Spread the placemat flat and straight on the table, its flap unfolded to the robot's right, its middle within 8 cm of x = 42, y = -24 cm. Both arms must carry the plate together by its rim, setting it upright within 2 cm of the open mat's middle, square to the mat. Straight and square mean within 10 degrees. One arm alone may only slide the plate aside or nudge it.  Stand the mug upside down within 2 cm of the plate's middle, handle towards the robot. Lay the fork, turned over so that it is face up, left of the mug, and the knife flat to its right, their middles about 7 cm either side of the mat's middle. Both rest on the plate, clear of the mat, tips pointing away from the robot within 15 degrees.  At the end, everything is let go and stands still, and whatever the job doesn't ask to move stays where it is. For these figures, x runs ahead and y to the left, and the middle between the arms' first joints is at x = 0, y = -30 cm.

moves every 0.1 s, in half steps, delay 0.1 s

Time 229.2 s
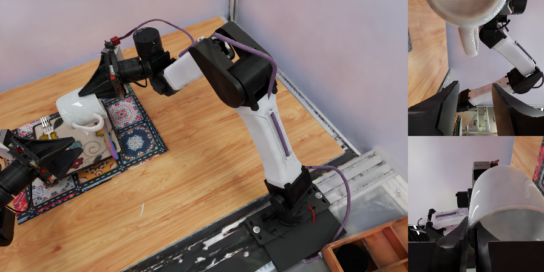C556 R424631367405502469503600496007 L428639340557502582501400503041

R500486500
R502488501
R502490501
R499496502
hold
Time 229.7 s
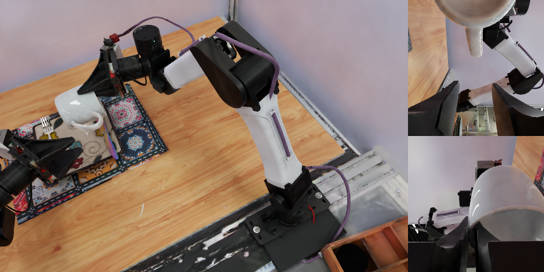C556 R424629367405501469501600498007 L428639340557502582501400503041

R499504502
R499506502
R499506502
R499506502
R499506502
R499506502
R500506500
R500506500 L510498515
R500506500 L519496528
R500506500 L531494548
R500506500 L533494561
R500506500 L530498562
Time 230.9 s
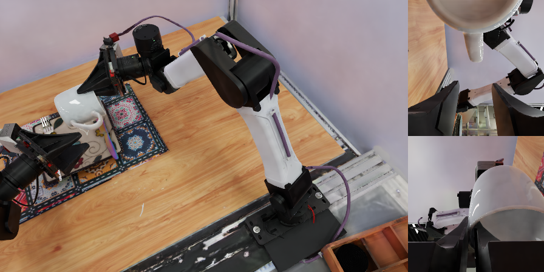C556 R424629367405501469501600498007 L432638343559502581501400502041

R500504500 L528502558497492501500
R500504500 L521502550497492501500
R500504500 L517502548497492501500
R500504500 L507500533500494500500
R500504500 L499502522500494500500
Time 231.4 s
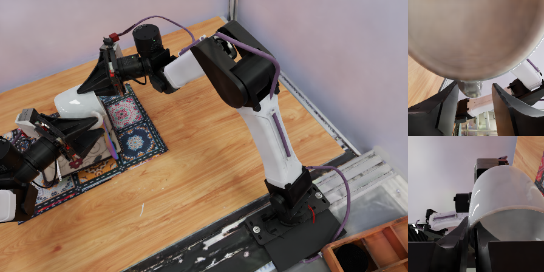C556 R424629367405501469501600498007 L438638353559503581501400503041

R500504500 L494502511
R500504500 L494498506
L495498504500496500489
R500504500 L495498504500496500489
L495498504500498500491
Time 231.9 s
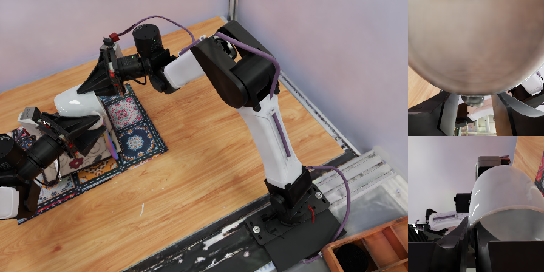C556 R424629367405501469501600498007 L438639354558503582501400503035

R500504500 L498496504
L499496502
hold
L500498500502500501470
R500504500 L500498500502500501470
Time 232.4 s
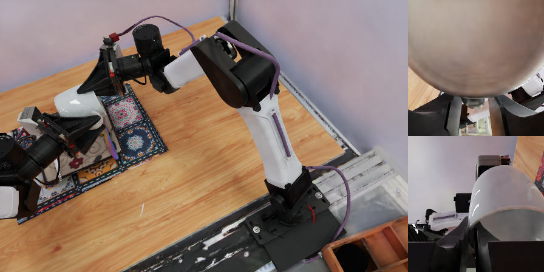C556 R424629367405501469501600498007 L438639355557503582501400504025

L500498500502500501481
R500504500 L501502498501500503486
R500504500 L501502498501500503486
R500504500 L501502498501500503486
R500504500
hold
R500504500
R500504500
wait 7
R500504500498500499529
R500504500498500499529
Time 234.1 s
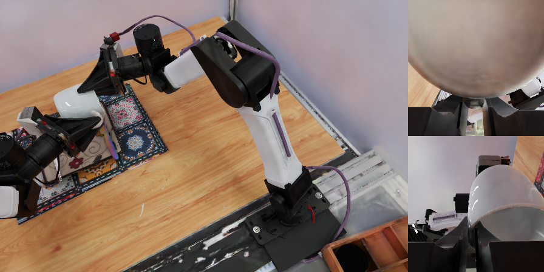C556 R424629367405501469501600498009 L438638355557503582500400504015

R500504500498500499525
L503484499505502496490
L503480499504502493490
L503480499504502493490
L503482499504500493490
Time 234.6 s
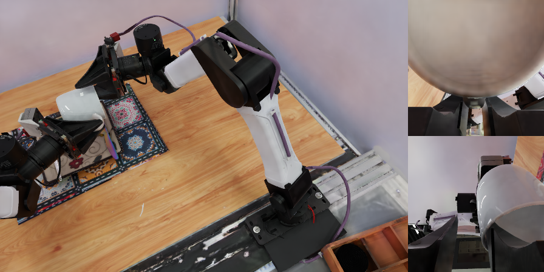C556 R424629367405501469502600497036 L438641355556506582503400505015

L500482500506500494490
L500482500506500497490
R515504506 L500484500505500498490
R531504514 L500486500507500499490
R558506527502500496500 L500488500506500501490
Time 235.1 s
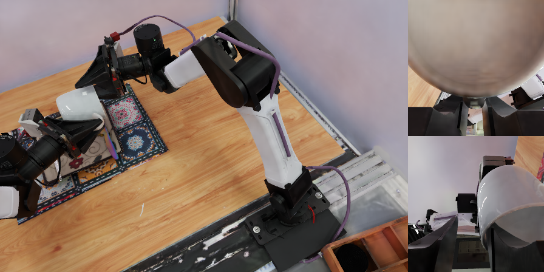C556 R424628367405500469501600498036 L438640355556506582500400507015

R582506538503500495500 L500488500506500501490
R591502533513500489500 L499492502
R588494518523498483500 L499496502
R573492496531496476500
R562502481534494471500
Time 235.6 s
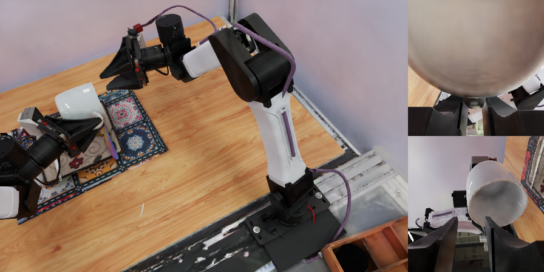C556 R438630377403507475507600502036 L438639355556504582500400504015

R560514478539494462500 L496500500497500510490
R565520485543498455500 L491502500492500519490
R582526487556502442506 L484506500484500534490
R601526489566506433506 L477504501476500548490
R616528488575506425507 L470506504470500559490
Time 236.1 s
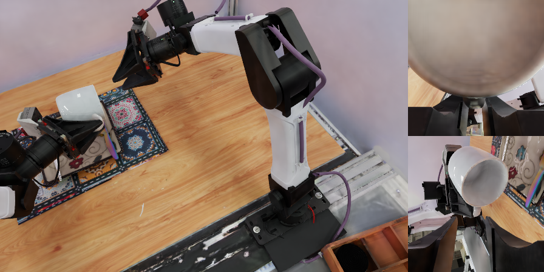C556 R447631376408534480528592527039 L438640354556512582508401508015

R623528487579506418500 L467514502467500566490
R627530492581506414505 L461534497458498568490
R627530496582506412500 L459552487450498571490
R623530496581504414505 L459560480448498572490
R624532499578506415500 L460554474447500573490
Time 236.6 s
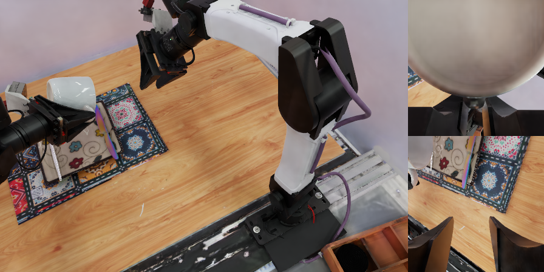C556 R465633376431571513563550559047 L432638357545541579543412521015

R611538501560506428500 L462552470449502573490
R593534505544508440500 L457556470449502573490
R567526511527506458500 L448576470447500573490
R546520507513504471500 L441594466442498573490
R532514499506500481500 L434604462441496575490
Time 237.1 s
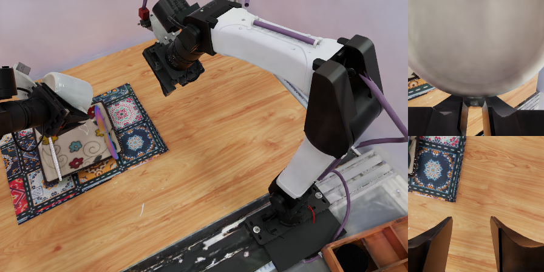C556 R479635377457581540574507566049 L427642357522569569573442535015

R524512493500498487500 L431602460444496574490
R522512489499498488500 L427602463448498574490
R520512488499498490500 L423602465451496574490
R517510489499498490500 L435596469460496558490
R512506491498498495500 L447586471468496542490
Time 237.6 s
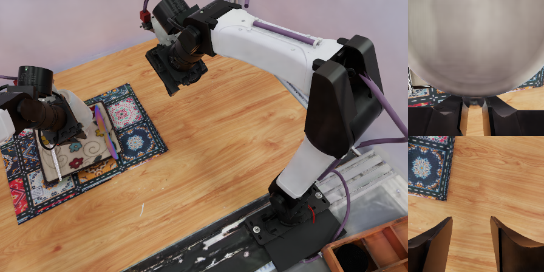C556 R481636377462582542575502566049 L418659355492587549588483544015

R506502494 L461572472479496527490
L470564475485496519490
L477560476485496515490
L479558475484496512490
L482554474485496510490
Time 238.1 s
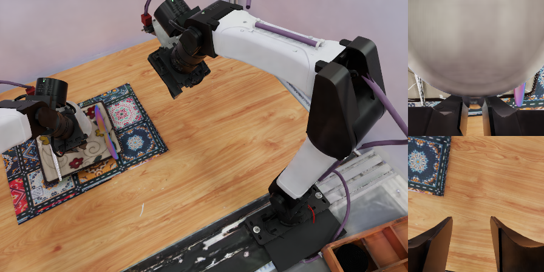C556 R483637376463583541575501567049 L415668355482587545589495545015

L483550473485496510490
L484542471484496509490
L483536473484496509490
L483532473484496509490
L482530470484496509490
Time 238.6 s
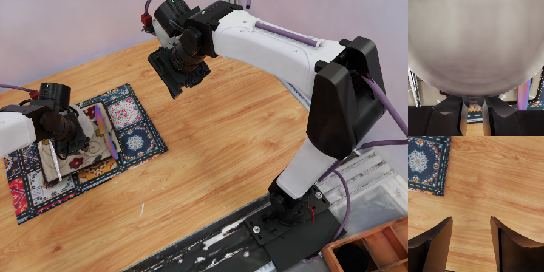C556 R483637376463583541575501567049 L415671355482587546589495545015

L482530470483496511490
L483532468483496511490
L485530469484496509490
L488522471485498506490
L493512476489498503490
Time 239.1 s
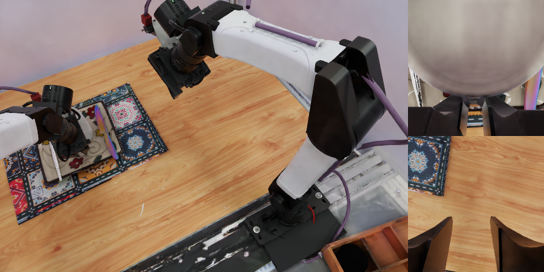C556 R483637376463583541575501567049 L413674354479588543589499546015

L497504485492498502490
L497504485492498502490
L497504485493498501490
L496504486493500501490
L496504486493500501490
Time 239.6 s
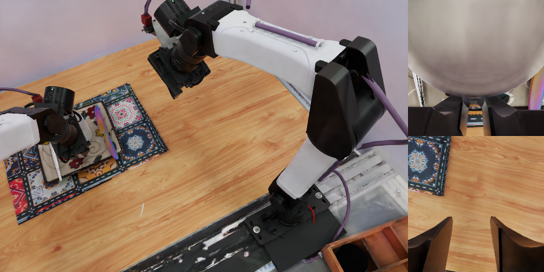C556 R483637376463583541575501567049 L413675353478588542589501546015

L498504487494500499490
L497504489
L499504490
L499504490
L500504491
L500504491
L502504492
L502504492
L502504492
L502504492
L502504492
L502504492496500500522
L502504492497500501522
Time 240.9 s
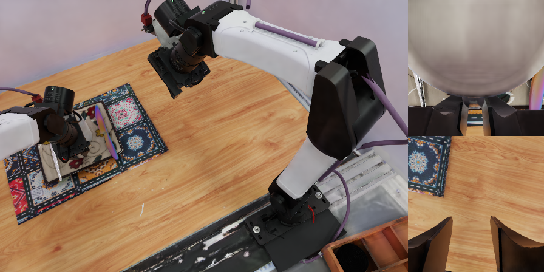C556 R483637376463583541575501567049 L413674353478588541589501546015

L503502495498500499521
L503496520510500499500
L503492529513500498500
L504492527513500498500
L504492527513500498500
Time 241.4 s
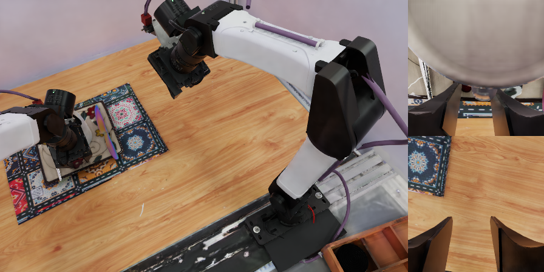C556 R483637376463583541575501567049 L412676348477591535589505546036

L505494525512500499500
L503494520510500499500
L507484504
L508472489
L515452472
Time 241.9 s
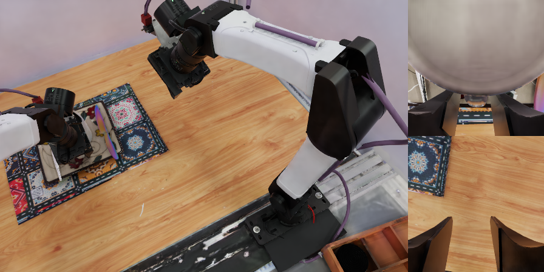C556 R483637376463583541575501567049 L413675351477589539589503546036

L518428462
L512408440501502498500
L500402420500504500500
L464410390496508500506
L435420372493514501506
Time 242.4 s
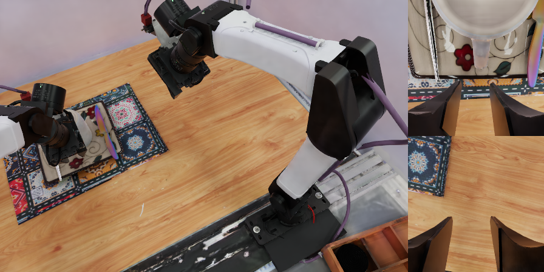C556 R483637376463583541575501567049 L414663344478588543590500544037

L416428361493520501508
L401432360492524502500
L410436365491528500507
L421442369489532499500
L446460394488528498500
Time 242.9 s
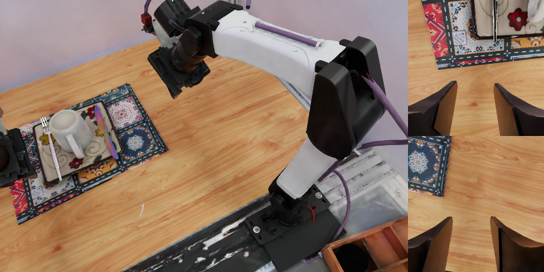C556 R483637376463583541575501567049 L396647321480586546592500538047

L469478415488526498500
L496498448487522495500
L506508467487518495500
L509510480489510494500
L509508484493506496500
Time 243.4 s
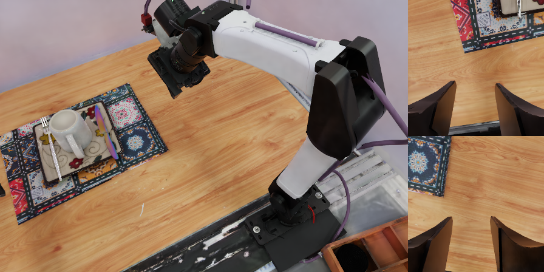C556 R483637376463583541575501567049 L389641310484587546596503529049

L507506488494504494500
L507506488496502495500
L505504491496502495500
L504502493
L502500496
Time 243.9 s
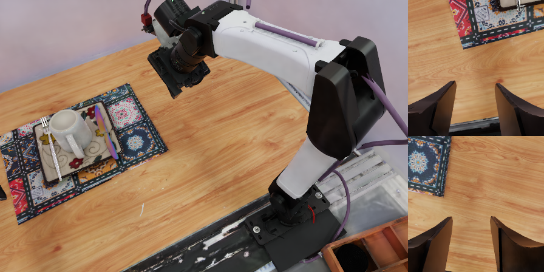C556 R483637376463583541575501567049 L389642309486589544596502526049

hold
hold
hold
hold
hold
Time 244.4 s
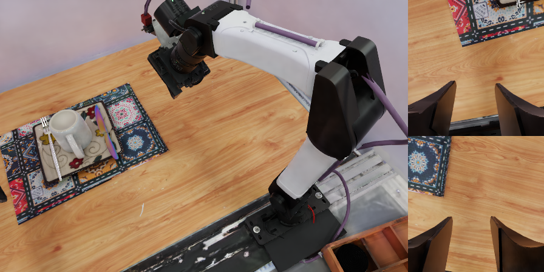C556 R483637376463583541575501567049 L390642308487589543597501526049

hold
hold
hold
hold
hold
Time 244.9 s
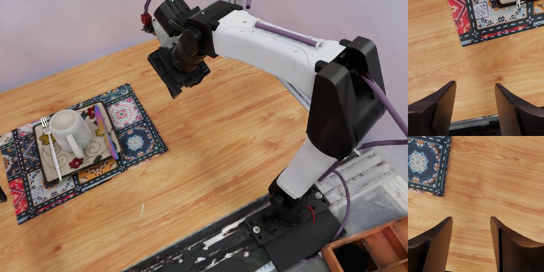C556 R483637376463583541575501567049 L390642308487589543597501526049

hold
hold
hold
hold
hold
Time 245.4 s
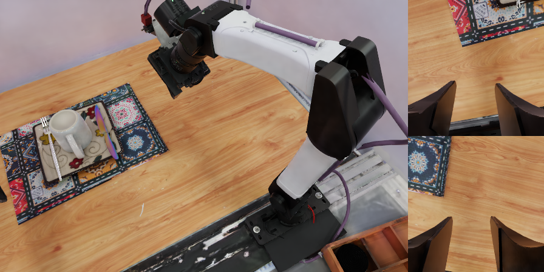C556 R483637376463583541575501567049 L390642308487589543597501526049

hold
hold
hold
hold
hold
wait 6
done
